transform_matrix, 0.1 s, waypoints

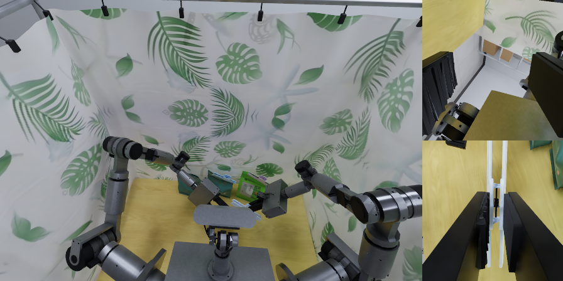R 255 -141 271, -2 61 -79, 94 -26 -22, 11. L 225 -14 256, -52 -79 -33, 14 -46 88, 58. Camera -109 22 1135, 65 4 -76, 7 -100 1
right matrix: 0.339 0.941 -0.020 0.255 0.749 -0.257 0.611 -0.141 0.570 -0.222 -0.791 0.271; gripper: 0.011
left matrix: 0.845 0.138 -0.517 0.225 -0.409 -0.455 -0.791 -0.014 -0.345 0.880 -0.328 0.256; gripper: 0.058

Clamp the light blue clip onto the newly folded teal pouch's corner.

right matrix: 0.209 0.967 0.142 0.293 0.701 -0.250 0.668 -0.070 0.682 -0.040 -0.730 0.270; gripper: 0.004
left matrix: 0.787 0.051 -0.615 0.176 -0.500 -0.533 -0.683 0.045 -0.362 0.845 -0.394 0.246
